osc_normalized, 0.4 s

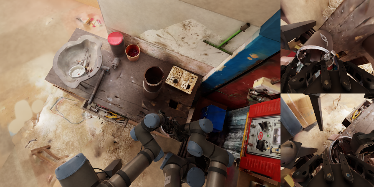R 273 -236 136, -5 43 -90, 97 24 6, 34. L 371 -218 136, 4 -43 -90, 97 24 -7, 35. Camera 291 -17 1248, 26 -4 -97, -15 -99 0

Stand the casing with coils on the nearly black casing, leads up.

[-0.003, 0.014, 0.001, 0.000, 0.000, 0.000, 0.21, 0.006, -0.017, 0.002, 0.000, 0.000, 0.000, 0.21]
